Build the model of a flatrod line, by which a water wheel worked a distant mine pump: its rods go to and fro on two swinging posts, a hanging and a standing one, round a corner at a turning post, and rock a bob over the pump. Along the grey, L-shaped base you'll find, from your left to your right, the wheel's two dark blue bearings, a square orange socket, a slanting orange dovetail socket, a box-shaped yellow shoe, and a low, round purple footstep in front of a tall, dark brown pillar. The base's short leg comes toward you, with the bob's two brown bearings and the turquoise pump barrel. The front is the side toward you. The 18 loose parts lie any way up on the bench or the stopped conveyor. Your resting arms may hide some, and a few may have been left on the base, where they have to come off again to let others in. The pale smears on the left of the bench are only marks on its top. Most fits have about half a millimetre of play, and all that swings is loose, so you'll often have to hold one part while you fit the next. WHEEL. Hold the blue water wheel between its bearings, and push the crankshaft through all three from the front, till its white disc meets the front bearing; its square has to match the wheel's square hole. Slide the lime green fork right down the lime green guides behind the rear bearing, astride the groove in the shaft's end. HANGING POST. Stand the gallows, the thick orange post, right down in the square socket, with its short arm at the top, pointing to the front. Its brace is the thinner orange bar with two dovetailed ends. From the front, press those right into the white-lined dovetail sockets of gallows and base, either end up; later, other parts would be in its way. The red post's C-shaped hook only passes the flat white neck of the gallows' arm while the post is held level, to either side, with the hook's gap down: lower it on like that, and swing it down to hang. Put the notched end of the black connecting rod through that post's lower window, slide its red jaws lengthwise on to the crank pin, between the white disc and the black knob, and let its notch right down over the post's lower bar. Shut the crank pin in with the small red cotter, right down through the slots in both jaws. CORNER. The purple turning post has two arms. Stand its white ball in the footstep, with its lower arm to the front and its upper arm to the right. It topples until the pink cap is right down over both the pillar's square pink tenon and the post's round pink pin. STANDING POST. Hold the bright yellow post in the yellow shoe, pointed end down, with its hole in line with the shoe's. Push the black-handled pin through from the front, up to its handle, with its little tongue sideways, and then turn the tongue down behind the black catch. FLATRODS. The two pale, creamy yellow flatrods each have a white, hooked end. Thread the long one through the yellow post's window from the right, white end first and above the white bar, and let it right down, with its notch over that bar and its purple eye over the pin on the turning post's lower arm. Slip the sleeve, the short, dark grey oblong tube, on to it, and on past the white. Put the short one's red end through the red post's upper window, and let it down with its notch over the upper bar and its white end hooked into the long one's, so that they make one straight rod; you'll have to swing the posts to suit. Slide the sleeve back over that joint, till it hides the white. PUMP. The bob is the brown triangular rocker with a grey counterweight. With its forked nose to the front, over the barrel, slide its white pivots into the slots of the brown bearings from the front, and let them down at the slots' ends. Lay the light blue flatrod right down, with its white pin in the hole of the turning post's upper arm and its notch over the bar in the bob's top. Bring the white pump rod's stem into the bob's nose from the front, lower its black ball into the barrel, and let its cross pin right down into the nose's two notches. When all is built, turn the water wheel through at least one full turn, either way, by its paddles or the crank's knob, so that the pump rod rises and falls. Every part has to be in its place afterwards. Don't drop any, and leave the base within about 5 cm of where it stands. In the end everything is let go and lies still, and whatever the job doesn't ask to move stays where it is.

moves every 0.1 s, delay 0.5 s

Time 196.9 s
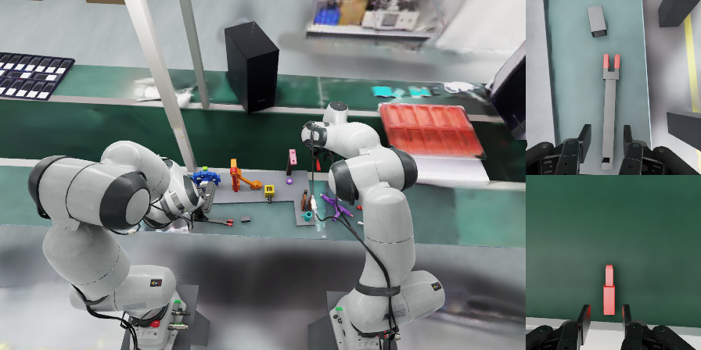C558 R573785451500600500600500502038e572656349 L445780374527596496488500401039e418620315

L499499497
L499500497
L500500497
L500500498
hold
hold
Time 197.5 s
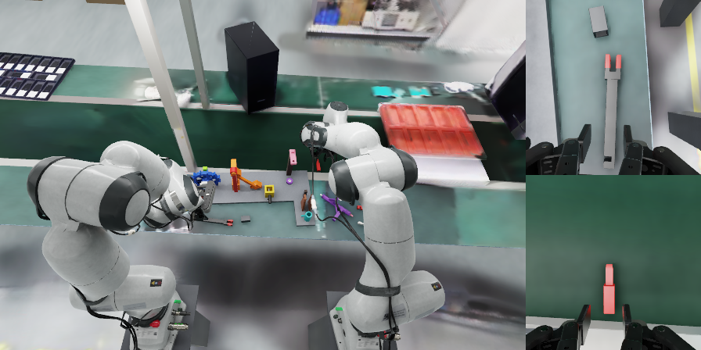C558 R573785451500600500600500502038e572656349 L445779374527596497488500401039e418620314

hold
hold
L503508501
L505515501
L508528501
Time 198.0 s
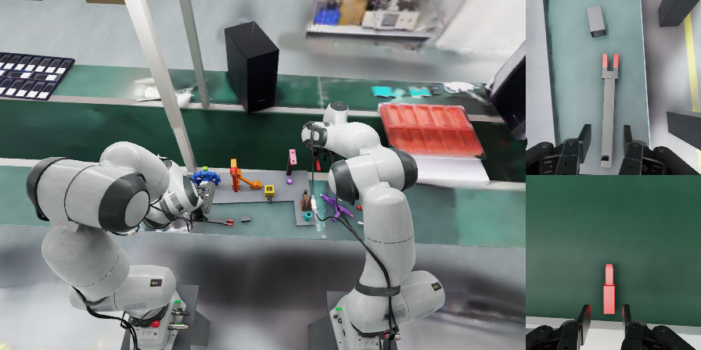C558 R573785451500600500600500502038e572656349 L445779374527596497488500401039e418620314

L511540501
L511545502
L511544504
L509535507
L507525509
L504517509
L503512508
L502510507
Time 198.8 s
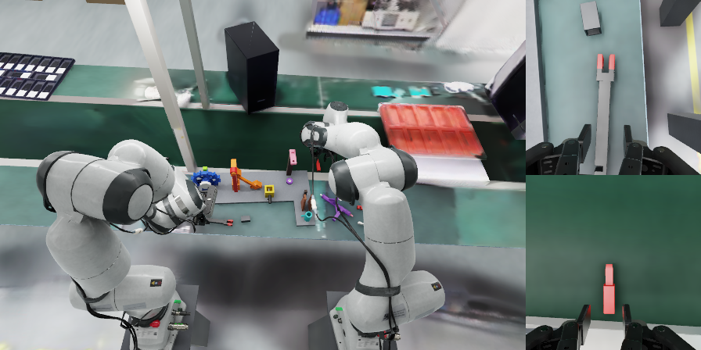C558 R573785451500600500600500502038e572656349 L446785372527596497489500401039e419622319

L501510507
L501510505
L501509503
L501507502500500500461
L501503501500500501461
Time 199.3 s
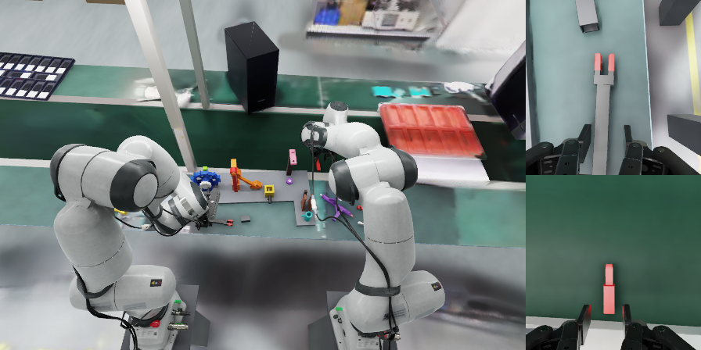C558 R573785451500600500600500502038e572656349 L448790372527596496488499401039e419626327

L501500500500500501462
L500498499500501501477
L500497499500501501484
L500497499500501501484
L500497499500501501484
